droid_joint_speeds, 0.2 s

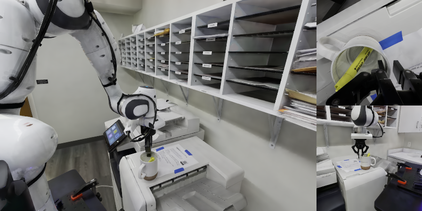R joints 26 16 -21 -141 12 157 41, 478 29 104, -1 1 -100, 75 66 0, 23. Camera 11 -466 592, 70 64 -32, 68 -74 0

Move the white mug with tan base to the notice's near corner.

[-0.01, 0.00, 0.00, -0.01, 0.02, 0.00, -0.02, 1.00]
